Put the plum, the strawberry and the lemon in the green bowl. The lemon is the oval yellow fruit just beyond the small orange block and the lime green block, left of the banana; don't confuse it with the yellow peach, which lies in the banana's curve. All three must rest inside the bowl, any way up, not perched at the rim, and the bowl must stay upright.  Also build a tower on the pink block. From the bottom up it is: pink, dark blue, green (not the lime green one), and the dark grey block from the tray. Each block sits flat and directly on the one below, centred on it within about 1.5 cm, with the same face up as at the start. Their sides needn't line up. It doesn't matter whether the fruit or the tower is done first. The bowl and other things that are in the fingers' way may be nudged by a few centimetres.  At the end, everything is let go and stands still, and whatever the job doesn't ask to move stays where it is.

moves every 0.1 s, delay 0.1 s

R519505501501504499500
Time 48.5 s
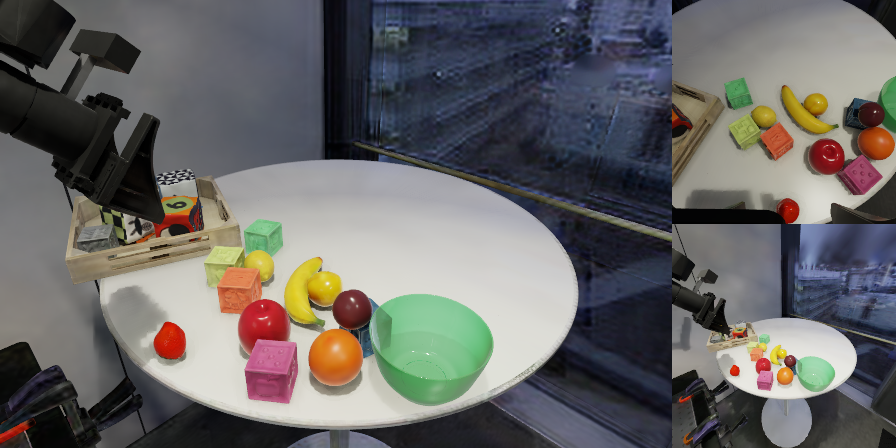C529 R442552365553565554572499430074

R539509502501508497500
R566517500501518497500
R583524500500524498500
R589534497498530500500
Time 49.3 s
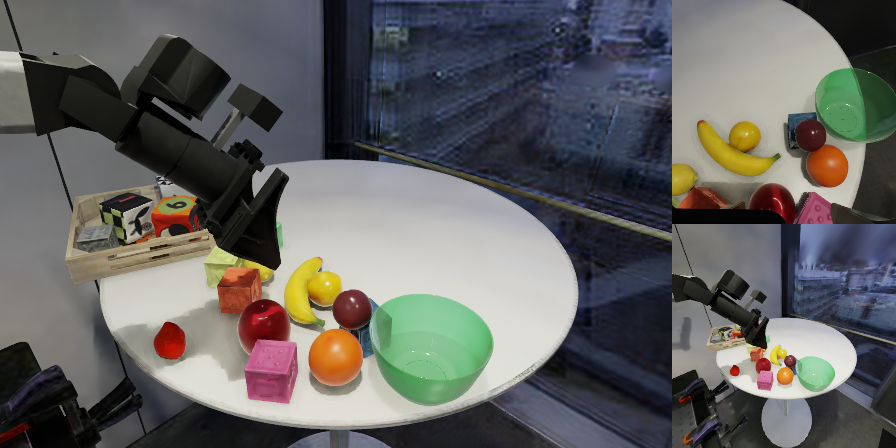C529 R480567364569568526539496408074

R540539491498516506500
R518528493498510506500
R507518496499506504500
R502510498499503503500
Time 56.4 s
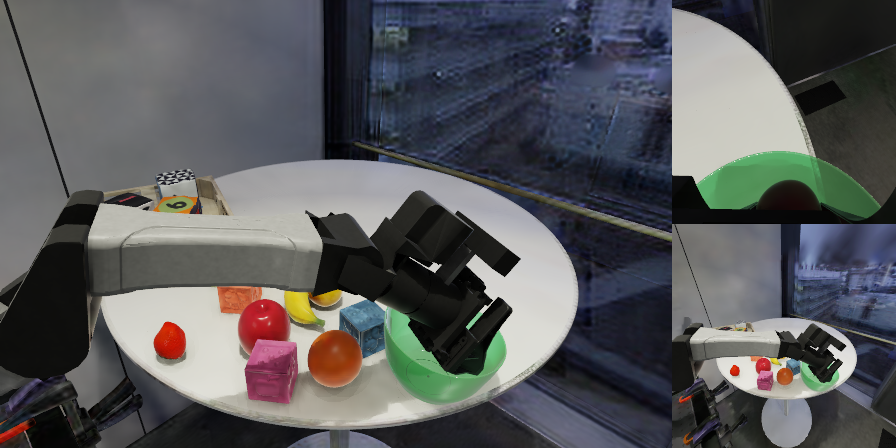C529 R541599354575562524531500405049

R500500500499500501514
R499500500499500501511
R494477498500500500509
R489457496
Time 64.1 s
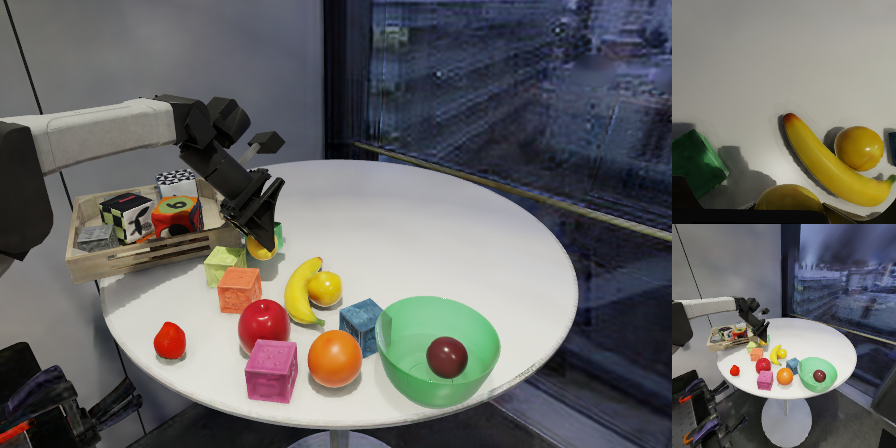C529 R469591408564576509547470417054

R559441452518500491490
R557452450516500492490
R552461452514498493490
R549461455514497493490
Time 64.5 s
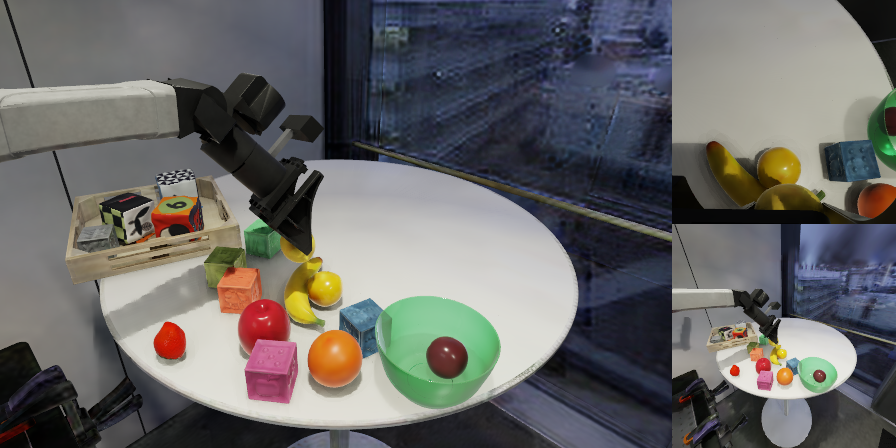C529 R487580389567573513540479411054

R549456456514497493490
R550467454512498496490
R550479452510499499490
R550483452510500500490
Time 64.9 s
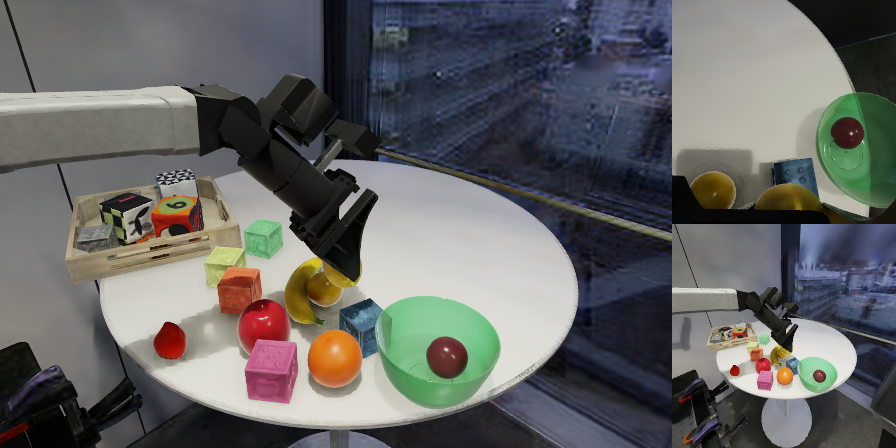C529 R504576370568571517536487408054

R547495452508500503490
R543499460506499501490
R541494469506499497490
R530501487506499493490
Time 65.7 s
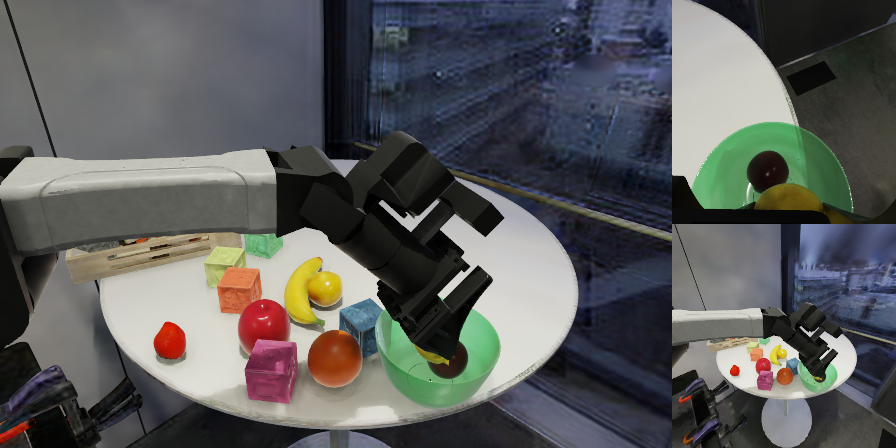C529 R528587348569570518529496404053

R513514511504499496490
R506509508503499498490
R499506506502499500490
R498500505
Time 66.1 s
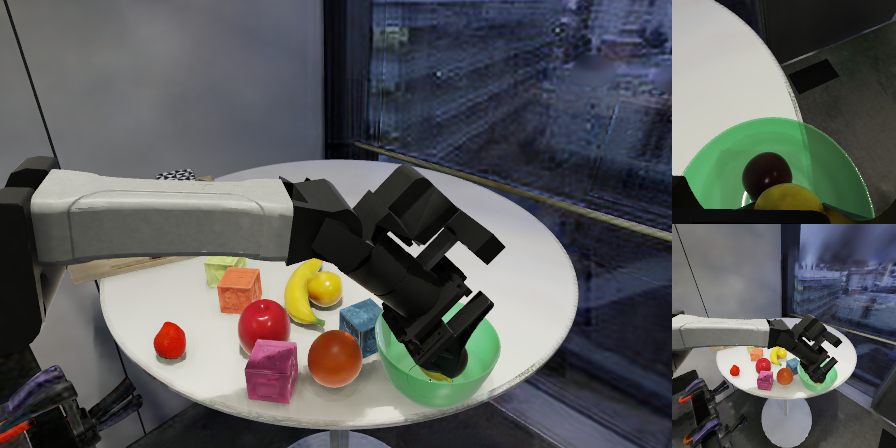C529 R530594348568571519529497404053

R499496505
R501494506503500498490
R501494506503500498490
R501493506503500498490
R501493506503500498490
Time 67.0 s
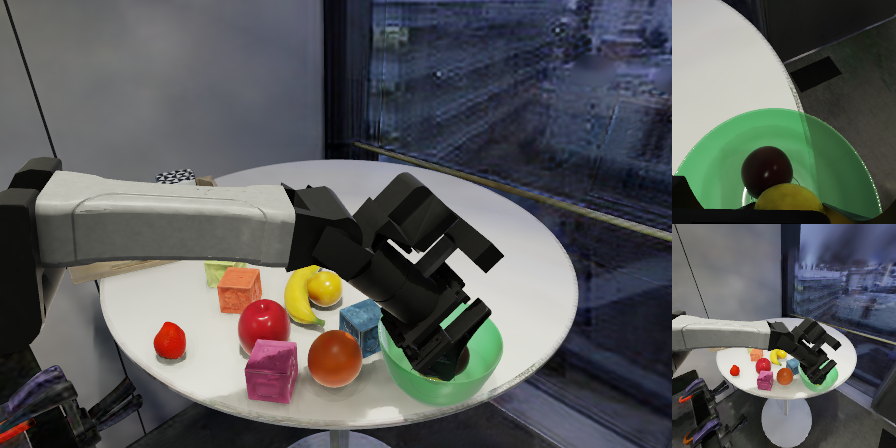C529 R530596349568571519528499404053

R499492502
R499493501
R499493500
R500492499
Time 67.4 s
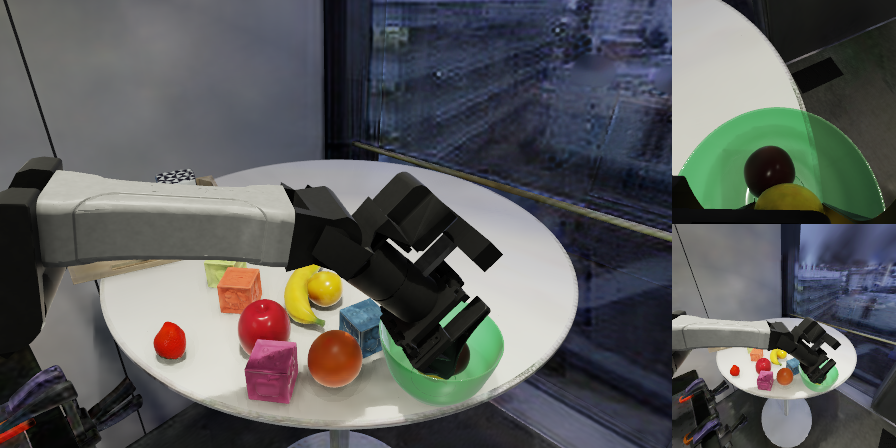C529 R530596350568571520529499404053

R500493499
R500493499
R500494499
R500496499
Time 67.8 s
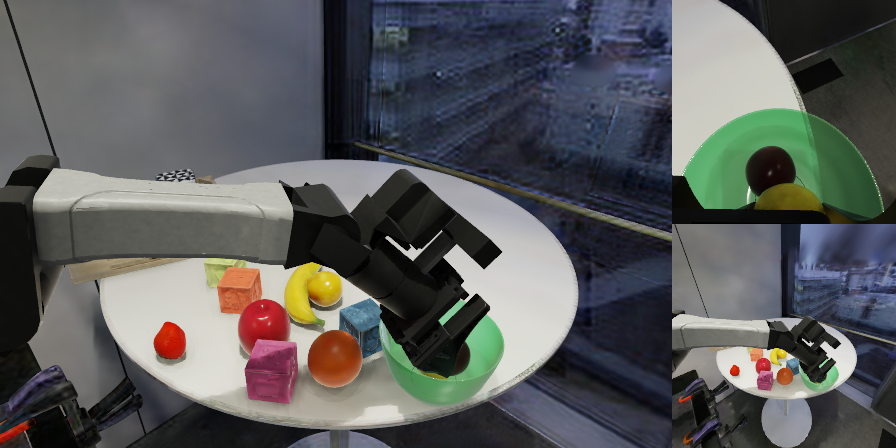C529 R530594350568570520529500404053

hold
R500502499
R500503499
R500503499
R500502499
R500503499
R500503499
R500502499499500501514
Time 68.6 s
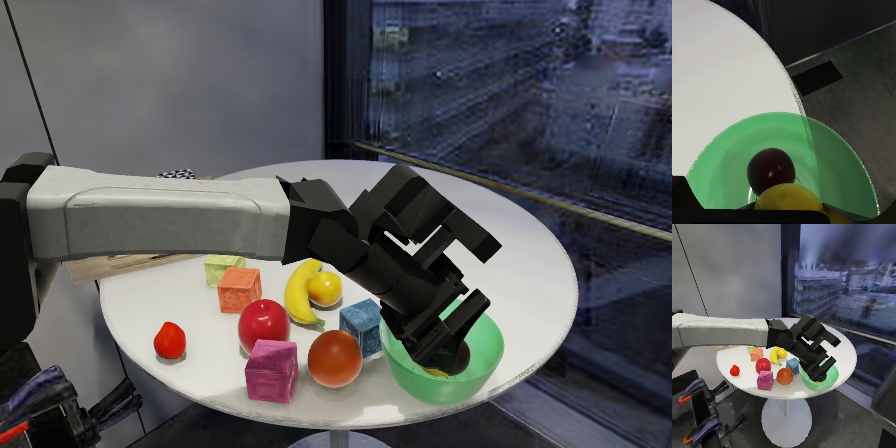C529 R530593350569569521529500404053

R500501499499500501514
R497487498499499502512
R494473498
R492450500501499497500
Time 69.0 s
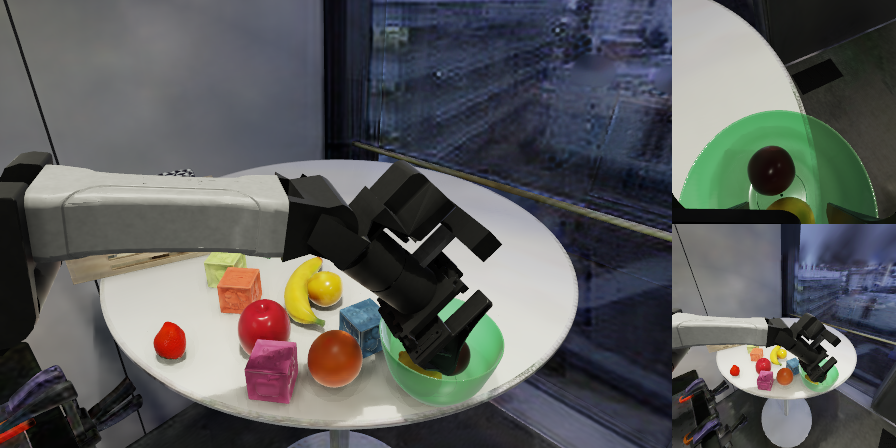C529 R529591350569570520529500404067

R488439500502498493500
R477449502502497493500
R471454505502496491500
R460471508502493494500
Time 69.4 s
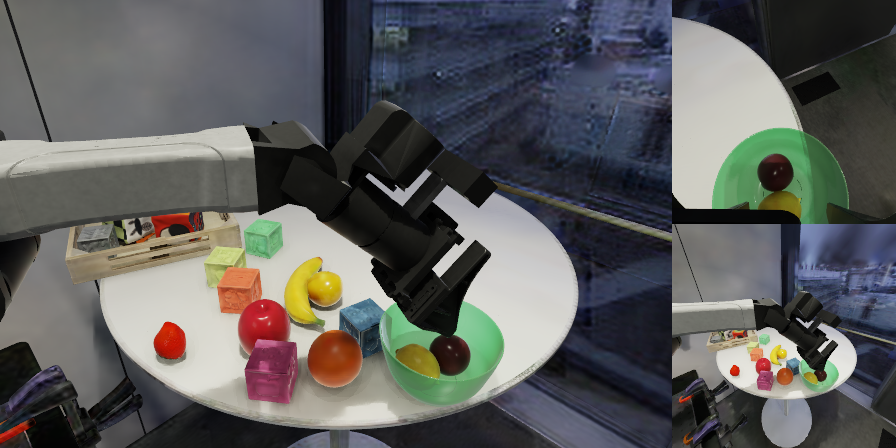C529 R525575349572566522529500404067

R456486510501492496500
R447497510500490499507
R440501508499488501507
R433500508499486502505
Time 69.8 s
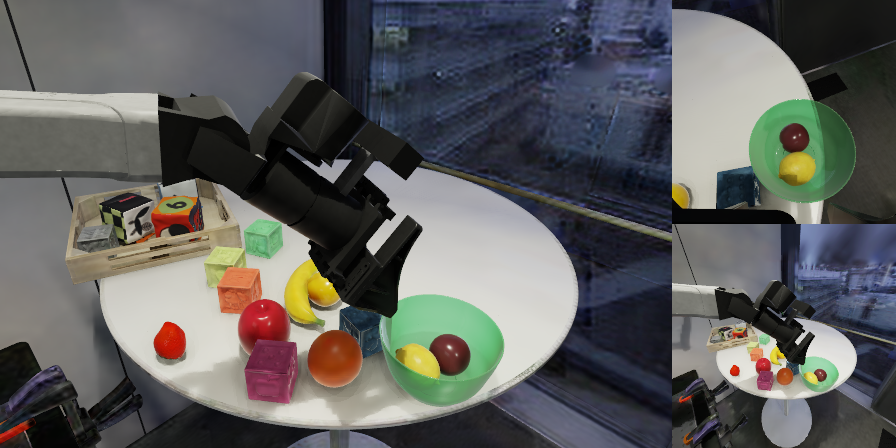C529 R507572350570566527536500407072

R429497508499485501500
R424499507498484502500
R420503506497484504500
R420507505497485505500
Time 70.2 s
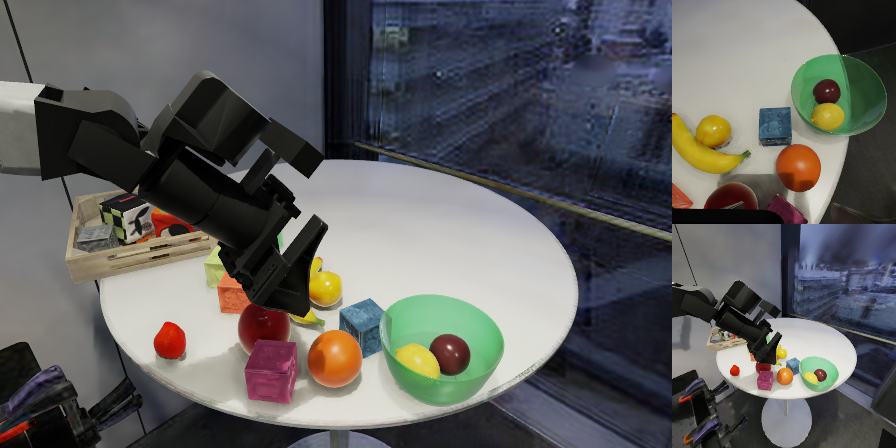C529 R482571351563569535548500412075

R419512503496486506500
R421517503496487506500
R424518504496488505500
R434524508498489503500
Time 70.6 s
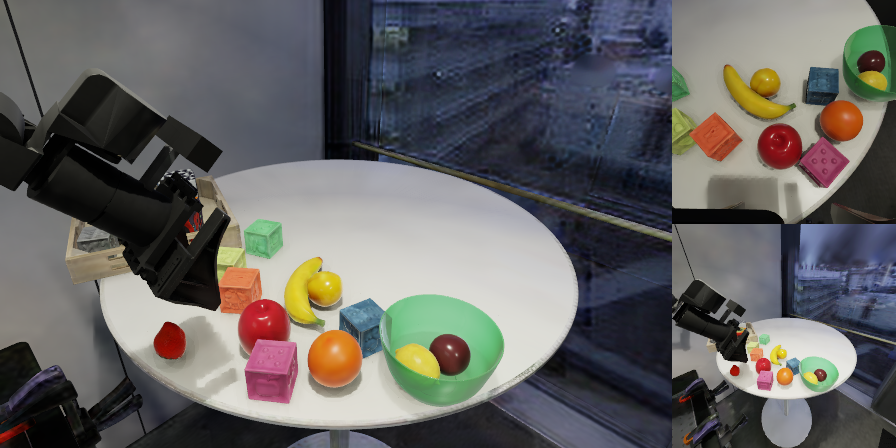C529 R456572354555571543561500421075

R443529511500491501500
R459544505496495505500
R473553500493498507500
R491538498495501505500
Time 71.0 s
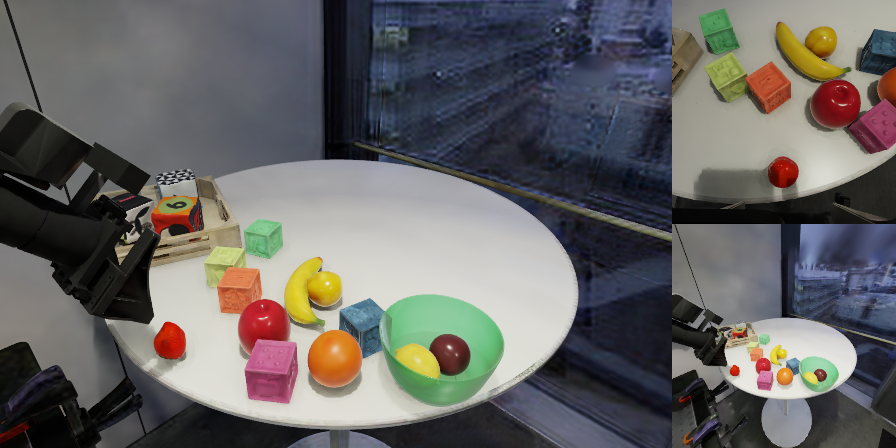C529 R436582356546575548572501430075

R500522499497502503500
R506508503
R507503504
R506504503
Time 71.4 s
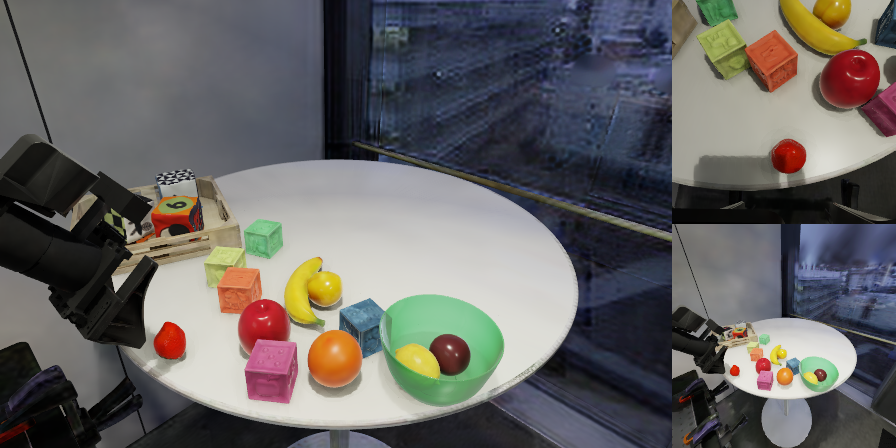C529 R433589355543578545572501430075

R505504502
R505504502
R503502501
R502500500
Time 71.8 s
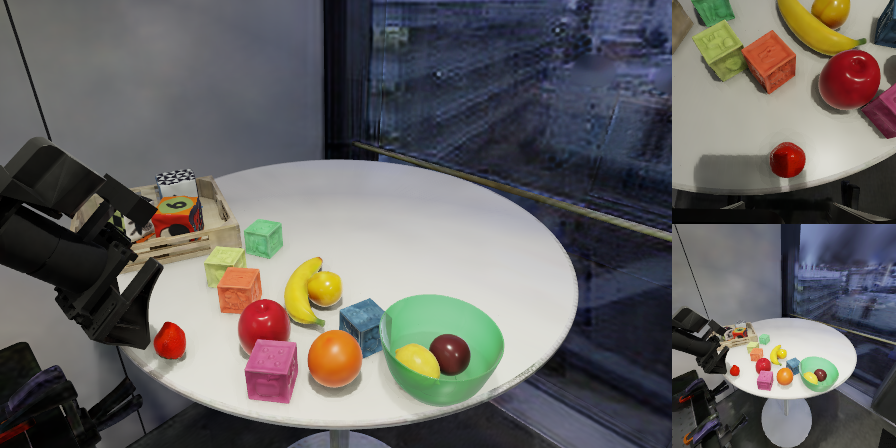C529 R434590355543578545571501430075

hold
hold
hold
R507505507501500499500
R513510514502500498500
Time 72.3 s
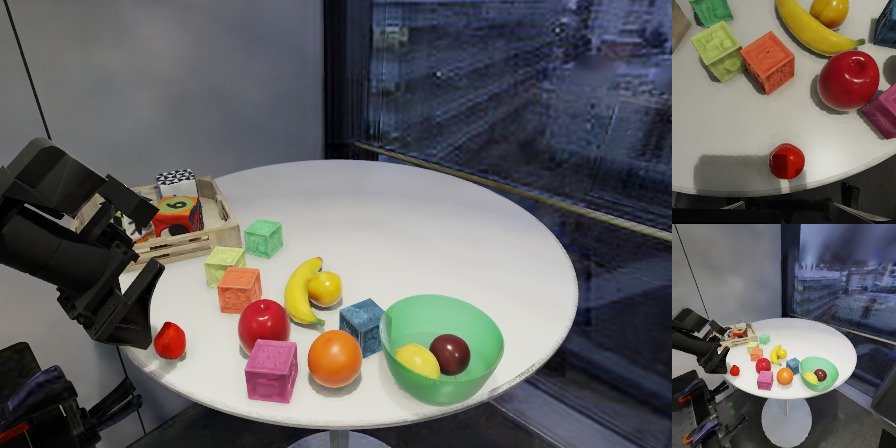C529 R434590356544578544571501429075

R515516517
R514520516
R511520513
R509522511
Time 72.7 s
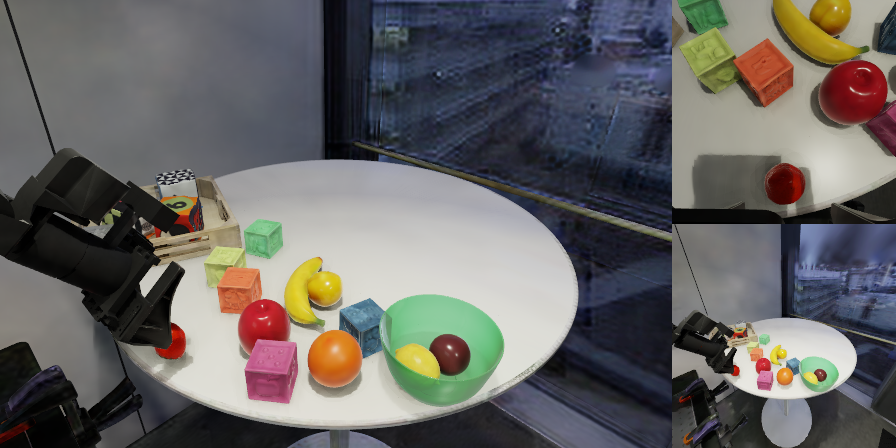C529 R439594360545577545570501429075

R507522510
R506523509
R504521507499499500500
R501519505499499501500
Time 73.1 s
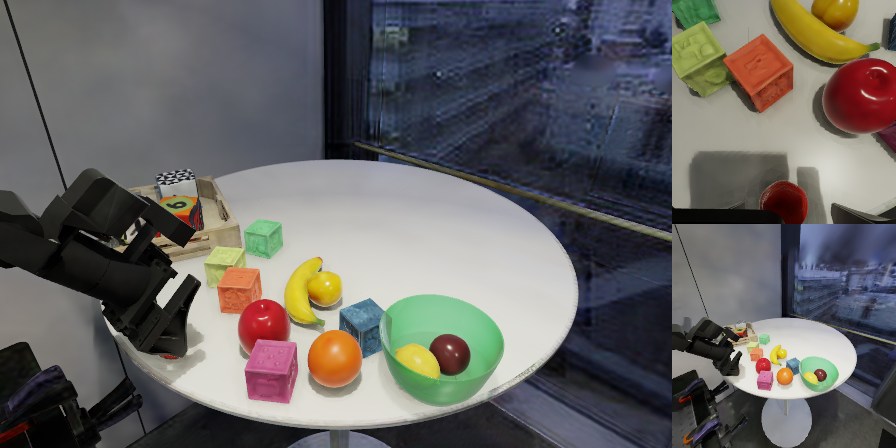C529 R442601362545577545570500429075

R499513503
R497508501
R496506500
R496506500
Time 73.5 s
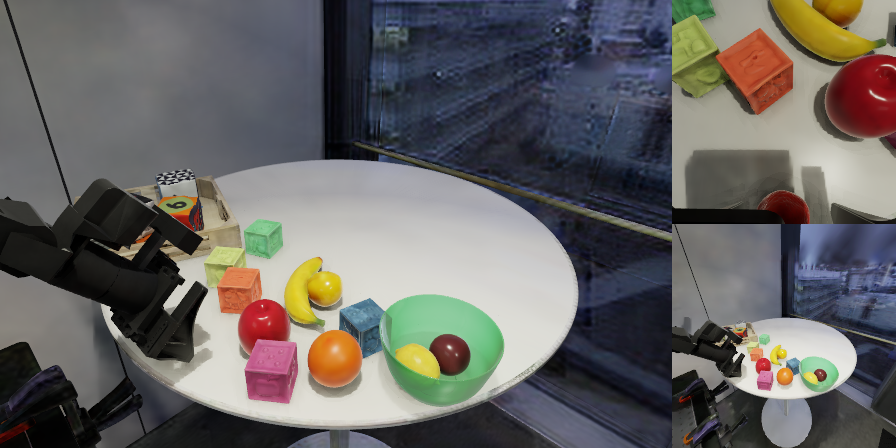C529 R443603363545577545570500429075

R495506499
R495507499
R495506499
R496504500
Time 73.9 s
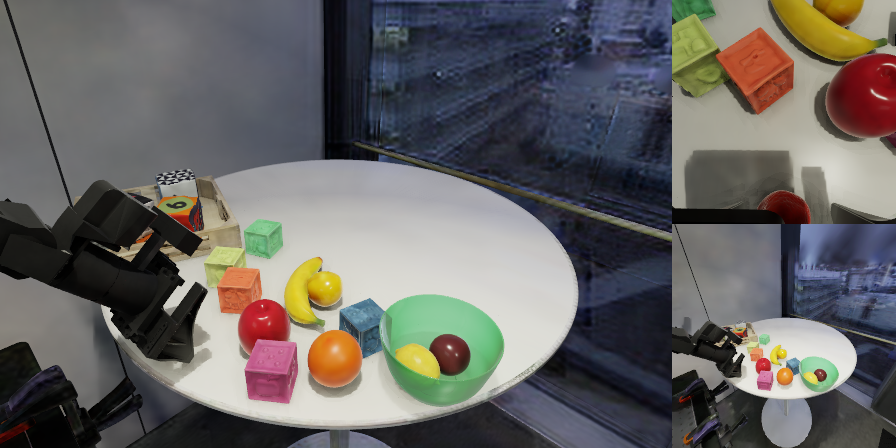C529 R443604363545577545570500429075

R498502500
hold
hold
hold
R500500500499500500460
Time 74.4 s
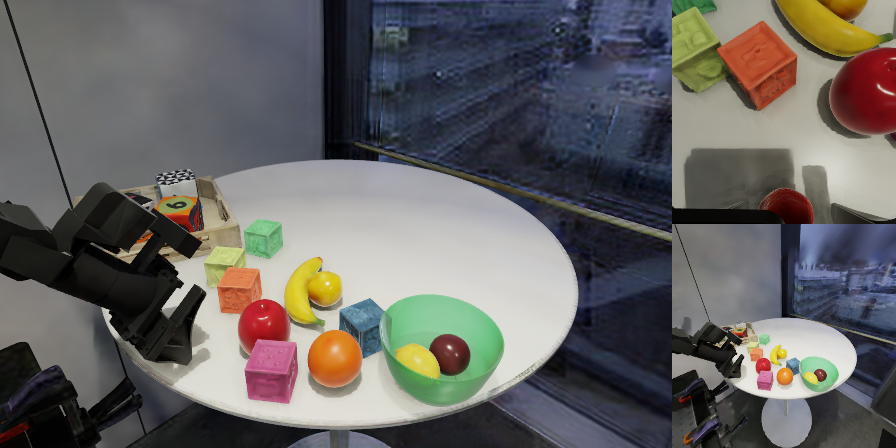C529 R442605363544578545571500429075

R500500500499500500460
R500500500500500500465
R500499500500500500484
R500499499500500500487
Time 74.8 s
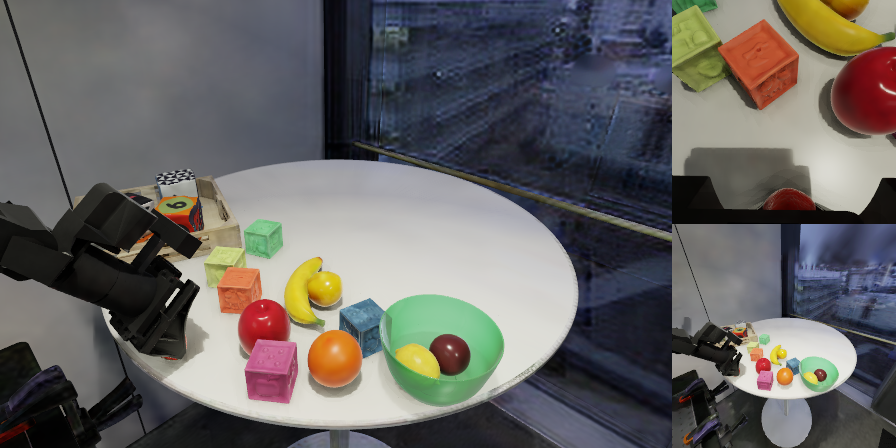C529 R442605363544578545571500429039

R500499499500500500487
R500499499500500500487
R499483498500501500490
R497466496
R507448499503503496490
R519433504509504492490
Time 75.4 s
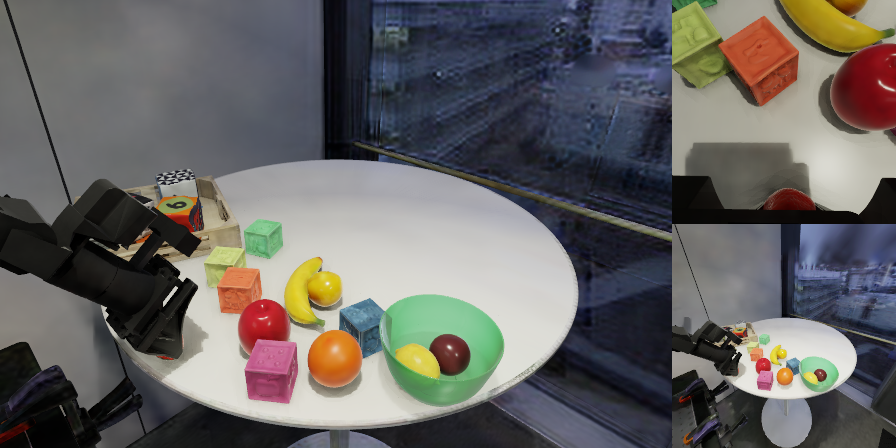C529 R441602363543579543571500429039

R544441503510507489490
R562456497509509490490
R576467490507512491490
R582471490507512490490
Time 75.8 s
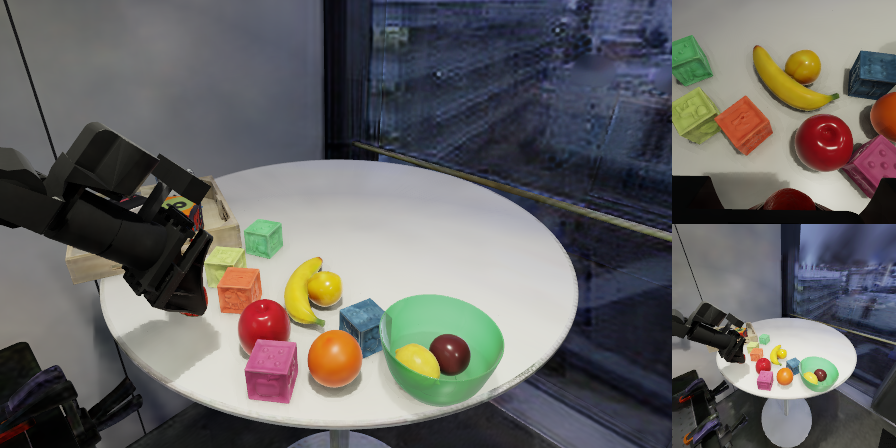C529 R455585363555570546564500423039

R582468491507512489490
R583464492508513487490
R584464491507514487490
R583467489505515489490
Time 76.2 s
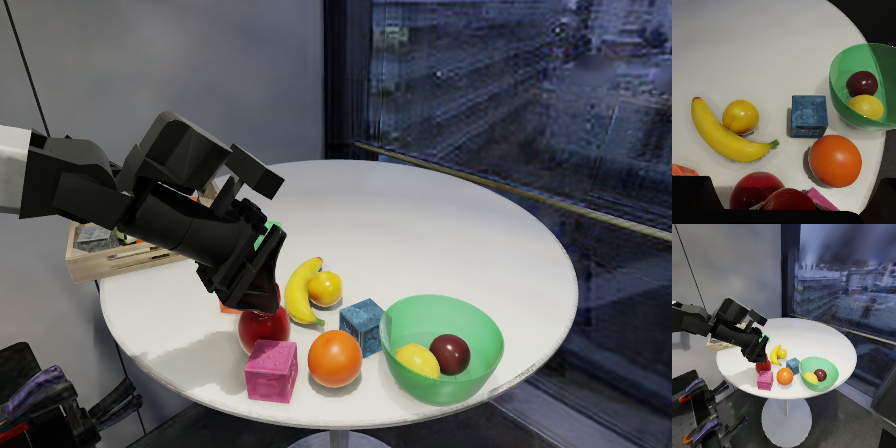C529 R480579359566564539551500414039

R579474487503516492490
R576479483502517495490
R568484482501516497490
R562489482500516500490
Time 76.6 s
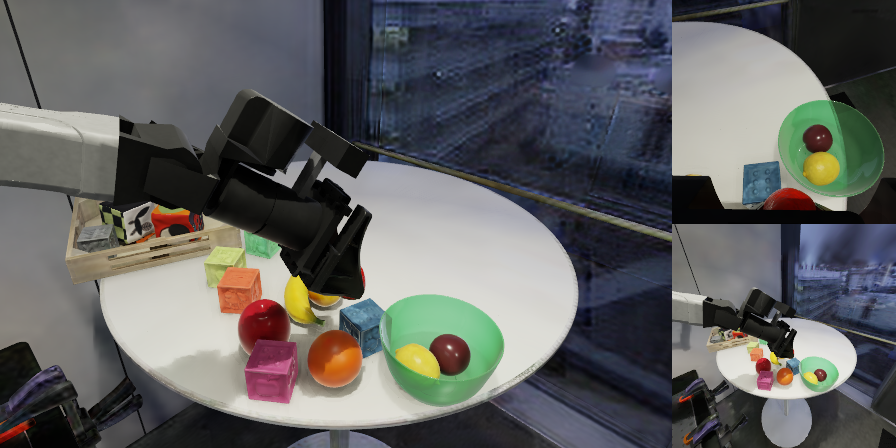C529 R506572357577556531538499408039

R553494483500514501490
R548497485500512502490
R542498485500511501490
R540498486500510501490
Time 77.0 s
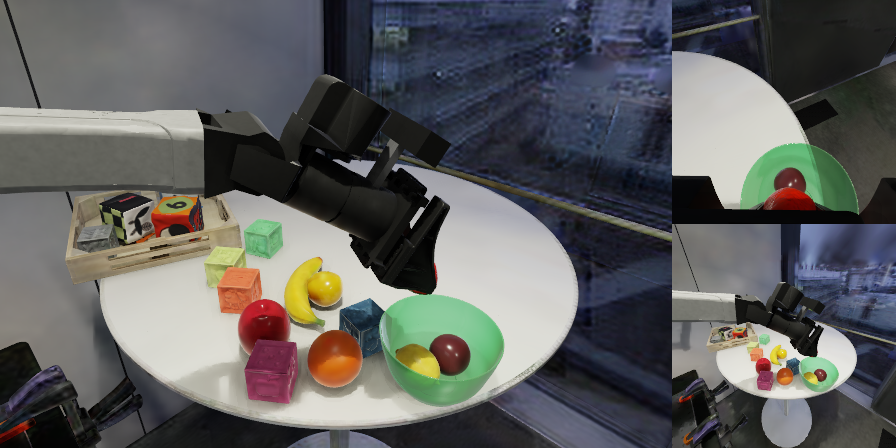C529 R526568354582553522527499404039

R538497487501510497490
R537496489502509494490
R528519491502510494490
R523539494503511495490
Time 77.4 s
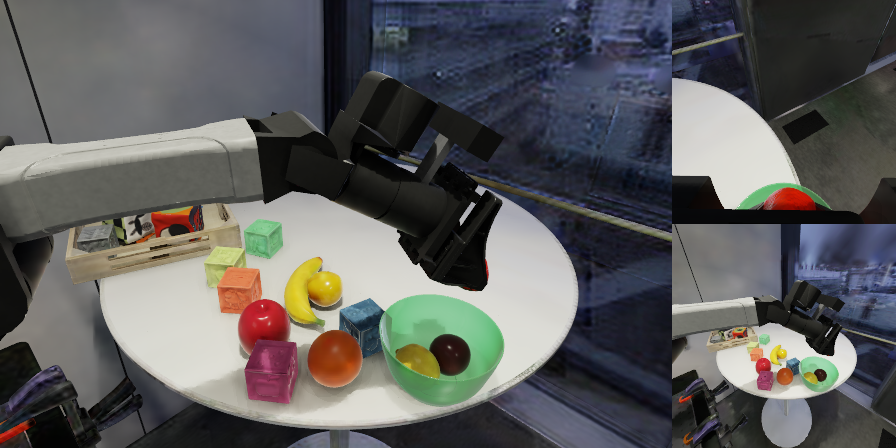C529 R538566353586547517519499402039

R516560495501509500490
R512563495501508502490
R512542496501506500490
R510529497502504499490
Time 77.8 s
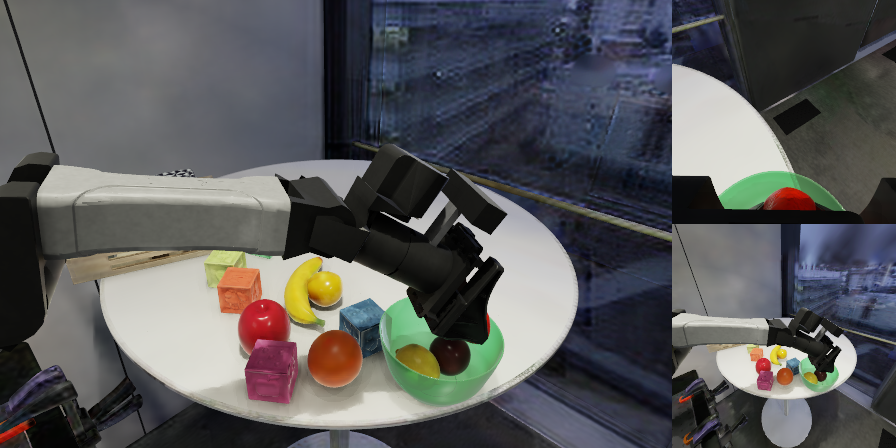C529 R541586351585552510512498401039

R506517497501503500490
R502512496500502501490
R501508496
R501508496
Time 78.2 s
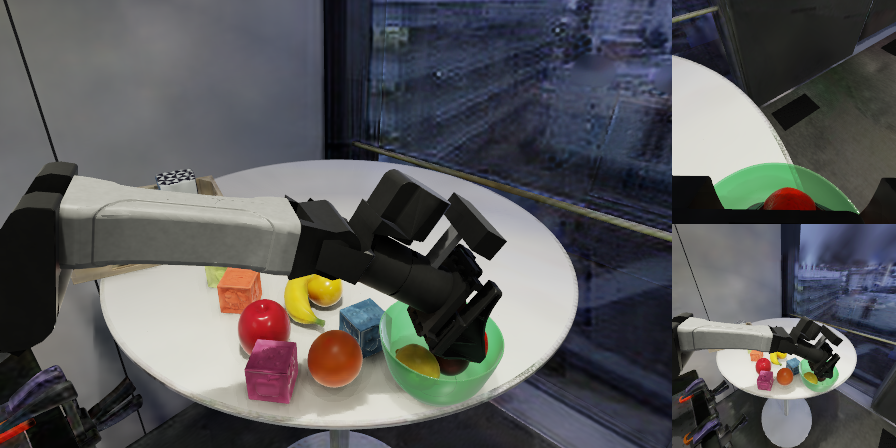C529 R541592351584553509511499401039

R502508496
R502507496
R502506496
R502506496
R502506497
R501506498
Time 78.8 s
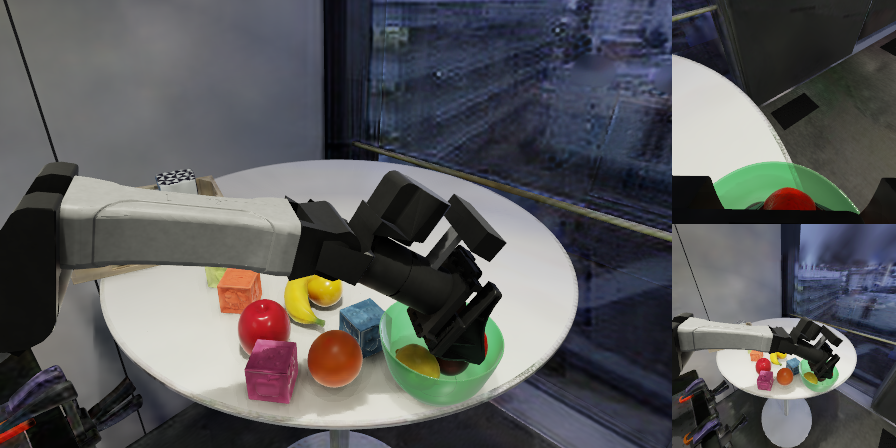C529 R541592351584553508510498401039

R501505499
R501502499
hold
hold
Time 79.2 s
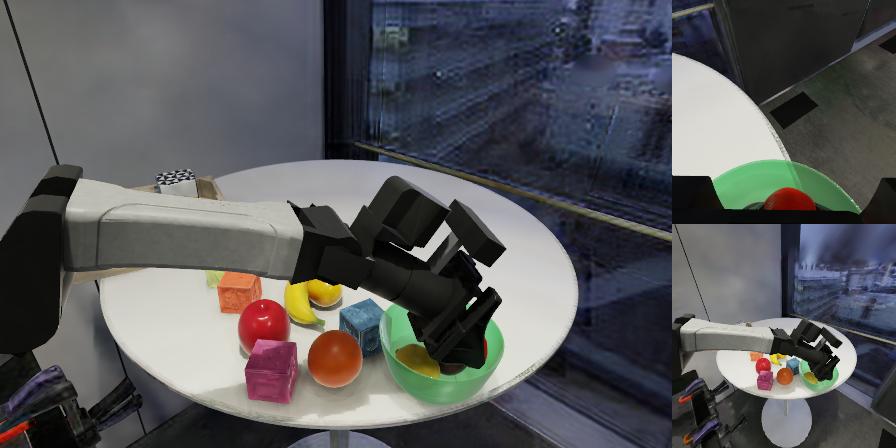C529 R541594351584554507510498400038

hold
R500499501500500500514
R500498501500500500511
R498487500500500501509
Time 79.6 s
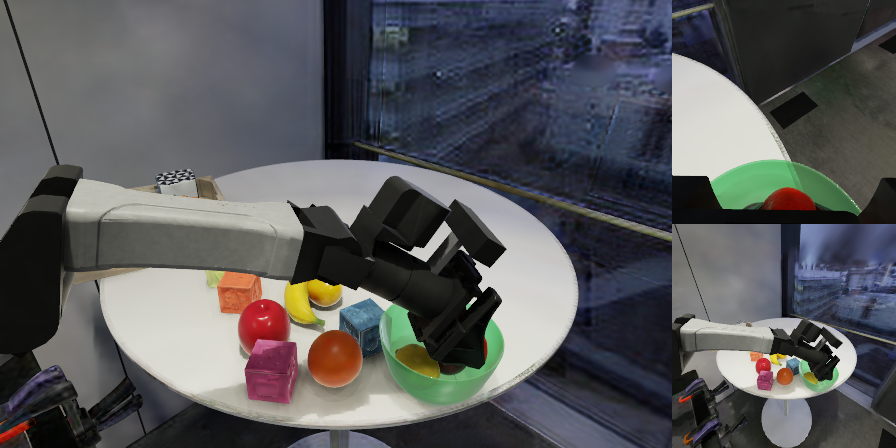C529 R541594351584554507510498400046

R495475499500500503500
R492443502501498498500
R489417505503496493500
R465428508502491499500
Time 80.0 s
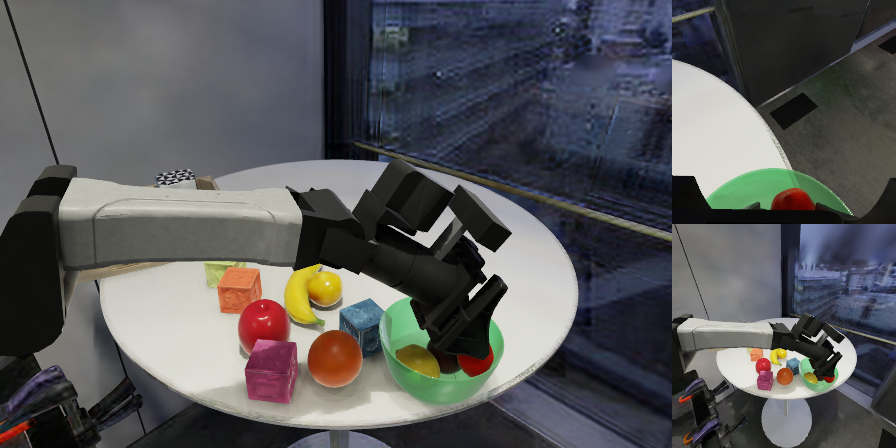C529 R542588351584553507509499400048

R442438511501486504500
R421449515499480510500
R411461521497475513500
R412473526496473513526
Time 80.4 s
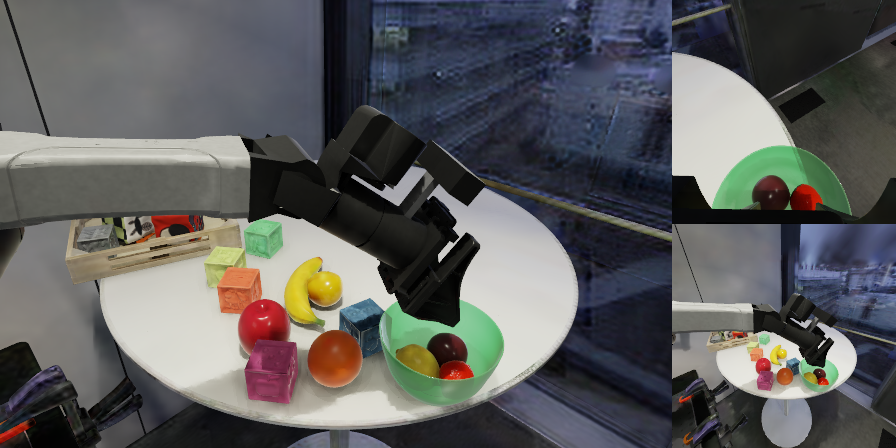C529 R528575351580558515518500402048

R413484526494473513526
R429499525494477510514
R446507525496480506500
R465528518495485508500
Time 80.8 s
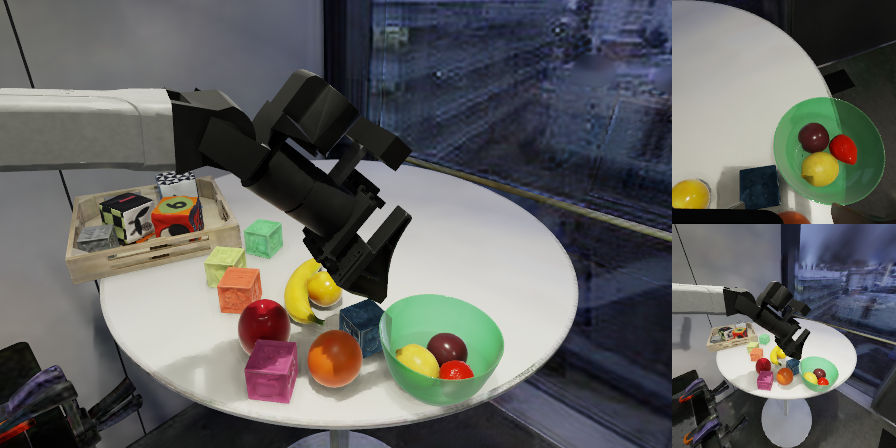C529 R506573359567568528539500408075

R479544511494489510500
R490529506496492506500
R495519504498494504500
R495506504499495501500
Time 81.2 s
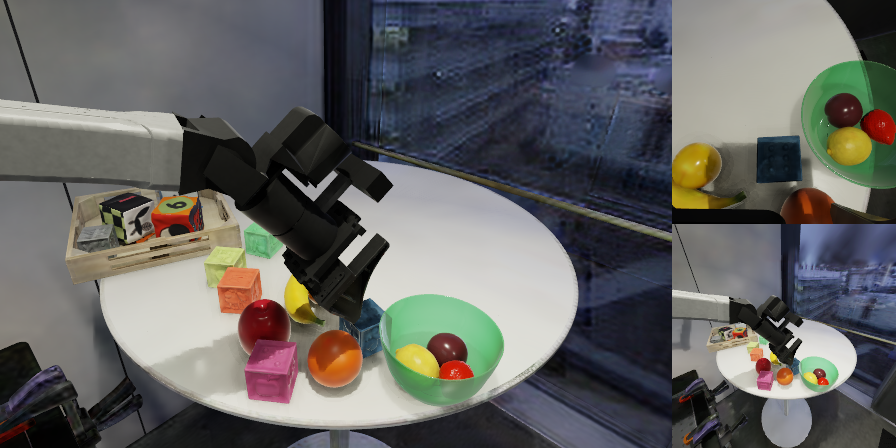C529 R500585362558576530547499412074

R497496504500496499500
R497494504500496499500
R497494504501496499500
R497494503501497499500
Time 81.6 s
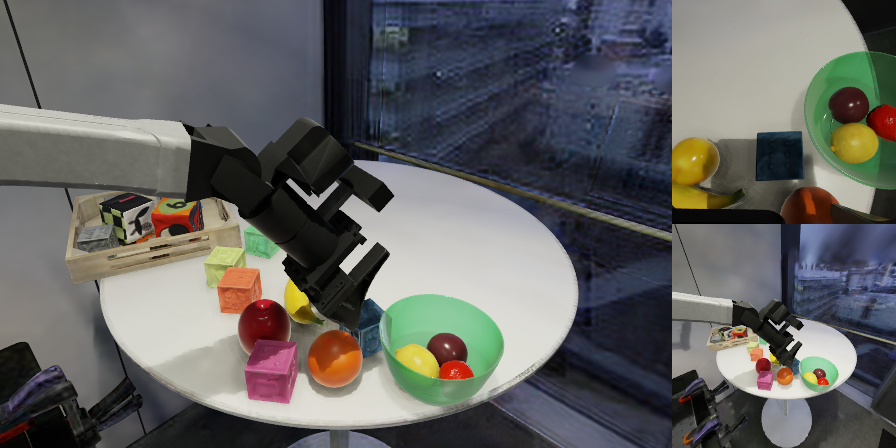C529 R499587362557577530548499412074

R497494503
R497494502
R498494502
R498494501
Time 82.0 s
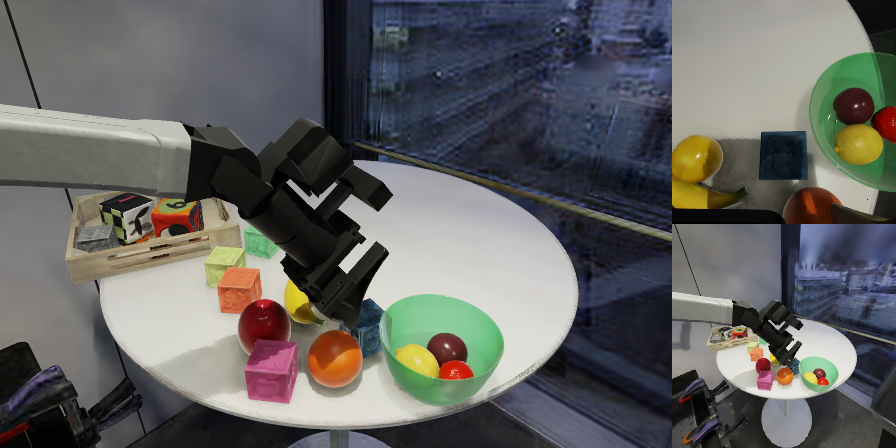C529 R499587363556577531550499413074

R499493500
R500494499
R501493499
R501495500
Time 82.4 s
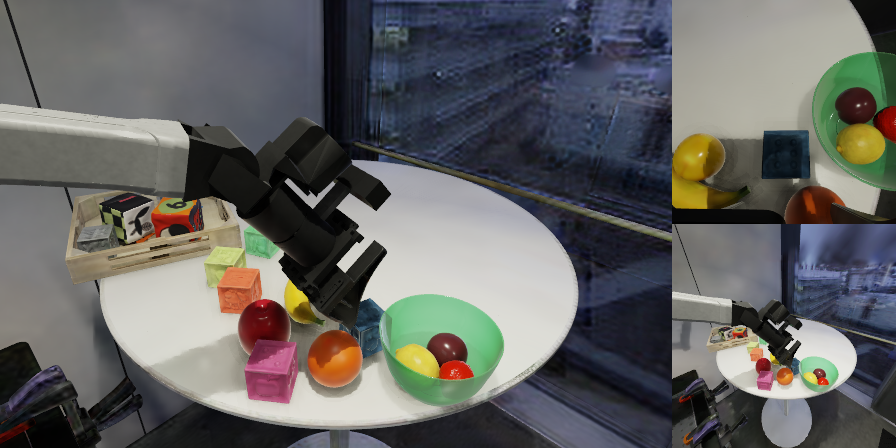C529 R499586363556577532550499414074

R501497499
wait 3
R508507507
R515514514500499500500
R524519519500499499500
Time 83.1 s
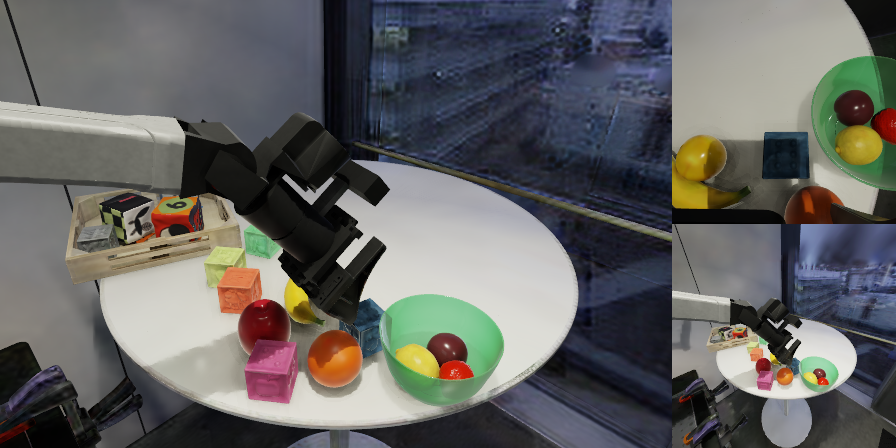C529 R499585363557576532550499414074

R530526522500499499500
R523542517
R516552510498500503500
R509546505498500504500
